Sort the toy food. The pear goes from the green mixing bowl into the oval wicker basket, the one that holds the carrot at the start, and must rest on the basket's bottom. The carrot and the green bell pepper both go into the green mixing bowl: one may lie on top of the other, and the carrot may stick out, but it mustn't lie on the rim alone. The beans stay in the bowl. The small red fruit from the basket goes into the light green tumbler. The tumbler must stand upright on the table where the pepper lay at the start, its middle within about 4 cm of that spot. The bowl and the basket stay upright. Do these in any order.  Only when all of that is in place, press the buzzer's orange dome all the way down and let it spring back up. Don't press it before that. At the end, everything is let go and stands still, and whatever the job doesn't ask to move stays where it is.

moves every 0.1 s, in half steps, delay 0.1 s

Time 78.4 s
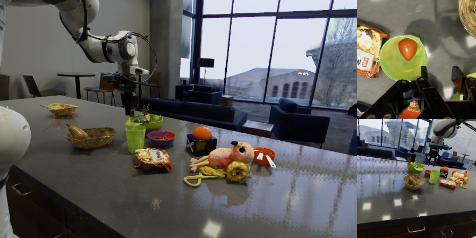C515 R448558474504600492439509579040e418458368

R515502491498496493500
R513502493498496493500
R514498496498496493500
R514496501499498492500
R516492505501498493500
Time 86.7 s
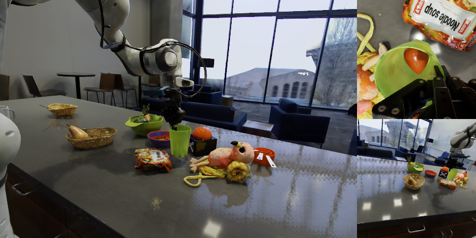C515 R499567446509599489438514577005e429457363

R505532509
R502528510
R501528508
R501528508
R501530508
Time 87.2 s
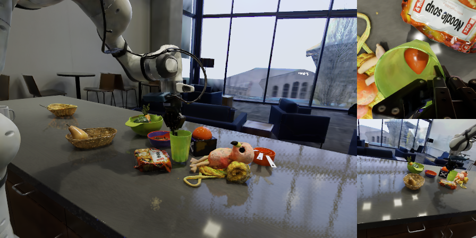C515 R500571446509599489438514577005e430459364

R502524510
R502518510
R502514510
R502510510
R502508510
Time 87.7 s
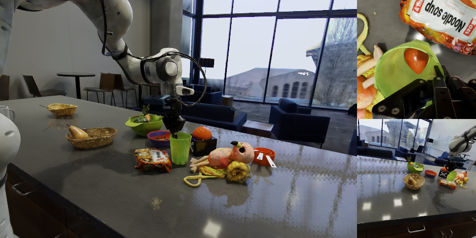C515 R500573446508599490438513577005e430459365

R502508510
R504506508
R501502508
R501502508
R499502507
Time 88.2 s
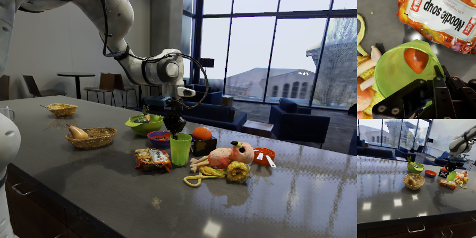C515 R500574447507599491438511577005e431460366

R499502504
hold
hold
hold
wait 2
R500500497500500500523
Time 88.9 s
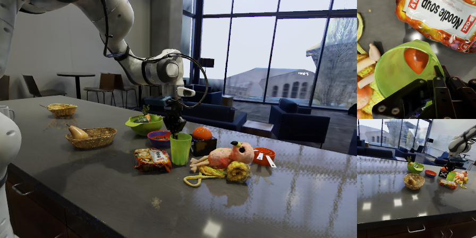C515 R500574448507599491438512577005e431460366

R500500497500500500523
R500500497500500500522
R500498497500500500513
R500494500
R500494500
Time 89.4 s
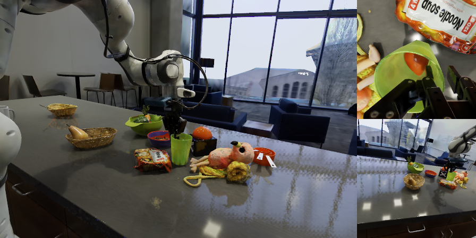C515 R500575447507599490438512577028e431460367

R500494500
R500494500
R498494499
R498494499
R498496496
R498496496
R496466499
R493438502
R500398513
R508372522502500504500
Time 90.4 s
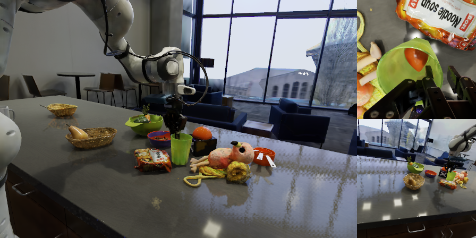C515 R500569449507599491438511577028e430459366

R533396535503500505472
R554432544505498507472
R575472551505498507475
R565502540501498506484
R573518546501500506494
